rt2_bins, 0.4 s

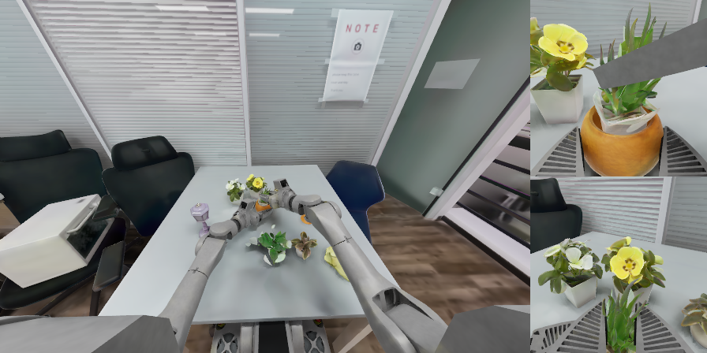R 528 20 114, 76 49 -43, 54 -84 -2, 36. L 516 28 34, 80 -49 -34, -52 -85 0, 97. Base. Camera -117 25 632, 85 -1 -53, -2 -100 0

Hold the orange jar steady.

0 128 128 122 128 128 128 201 128 128 128 128 128 128 66 128 128 128
